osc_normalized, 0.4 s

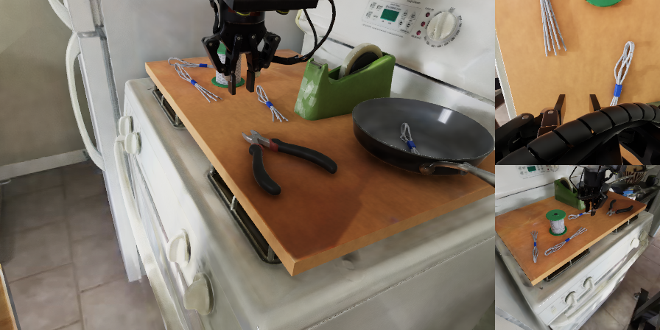R 551 84 114, 3 1 -100, 96 -28 2, 33. Camera 175 -368 336, 55 62 -56, 77 -64 5

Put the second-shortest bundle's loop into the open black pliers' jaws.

[0.256, 0.101, -0.017, 0.004, -0.005, -0.036, 0.28]
